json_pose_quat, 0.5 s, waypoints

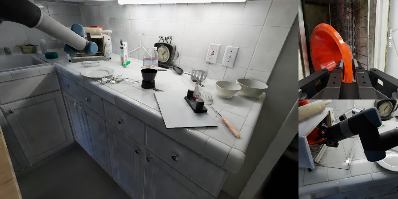R 737 572 120, 33 79 -51, -20 -47 -86, 15. Camera 205 -698 341, 65 59 -48, 69 -72 4
{"arm": {"position": [0.737, 0.572, 0.120], "rotation": [0.485, -0.852, 0.173, -0.098], "gripper": 0.015}}

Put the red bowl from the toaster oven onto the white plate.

{"arm": {"position": [0.682, 0.403, 0.122], "rotation": [0.452, -0.870, 0.178, -0.090]}}
